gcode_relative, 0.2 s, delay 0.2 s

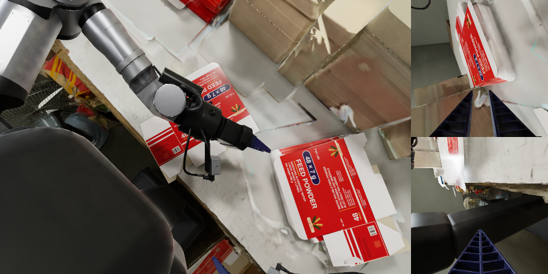R 49 -238 65, 14 87 -47, -8 -47 -88, 0. L 340 -139 115, 28 -87 -39, -9 39 -92, 27. Camera 193 -70 739, 11 10 -99, 68 -74 0

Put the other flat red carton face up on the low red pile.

T2 G91 G1 X-0.2 Y1.7 Z0.7 A0.0 B-0.9 C-0.6 S0.0
